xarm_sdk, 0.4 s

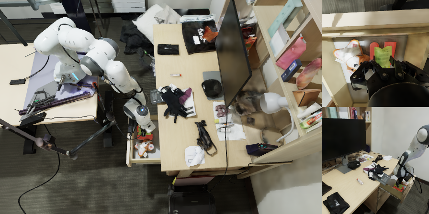R 425 -385 -162, -4 -2 -100, 11 99 -2, 54. Camera 475 -904 1275, 6 44 -90, 99 -10 1
arm.set_servo_cartesian([425.4, -384.7, -162.0, -178.6, -2.0, 173.7])
arm.set_gripper_position(522)

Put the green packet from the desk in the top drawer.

arm.set_servo_cartesian([436.5, -388.1, -177.2, -179.2, -0.1, 173.3])
arm.set_gripper_position(136)
